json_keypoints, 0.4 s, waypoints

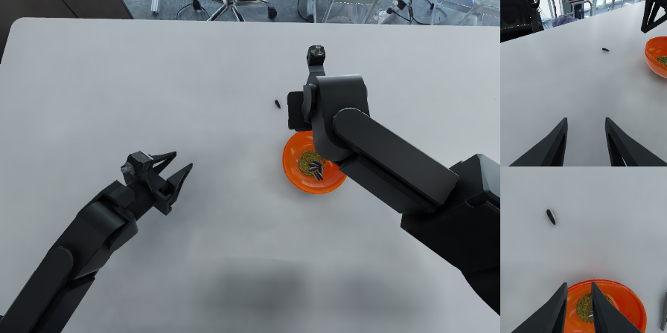R 555 -94 93, 25 0 -97, 6 -100 2, 24. L 453 165 100, 72 -51 -47, -58 -81 0, 39. Camera 349 22 552, 21 1 -98, 1 -100 0
{"right": {"points": [524.4, -93.5, 209.1, 553.6, -71.9, 92.6, 556.0, -115.8, 93.4]}, "left": {"points": [367.1, 226.9, 156.9, 436.3, 141.5, 100.4, 470.5, 189.5, 100.5]}}

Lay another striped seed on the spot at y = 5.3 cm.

{"right": {"points": [419.1, -130.8, 200.8, 453.6, -115.2, 84.8, 448.3, -159.2, 85.8]}, "left": {"points": [367.0, 226.8, 156.9, 435.9, 141.1, 100.3, 470.7, 189.9, 100.4]}}
